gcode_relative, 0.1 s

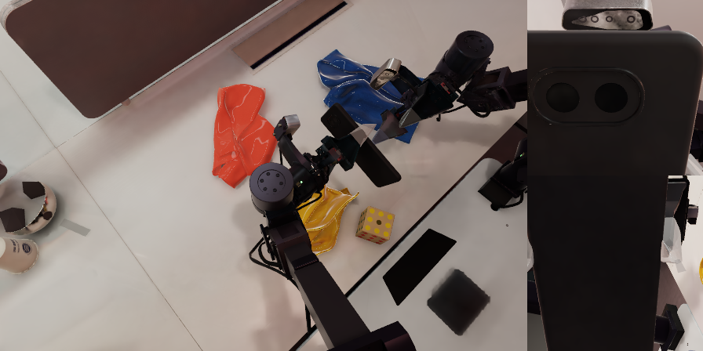R 239 -48 217, 0 100 -1, 24 -1 -97, 88. L 271 25 223, -1 -100 -1, -25 -1 97, 76. Camera 168 316 743, 28 -25 -93, -66 -75 0

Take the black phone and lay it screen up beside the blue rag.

T1 G91 G1 X0.7 Y11.9 Z0.3
T2 G91 G1 X0.0 Y0.0 Z0.0 A0.0 B0.0 C0.0 S34.7
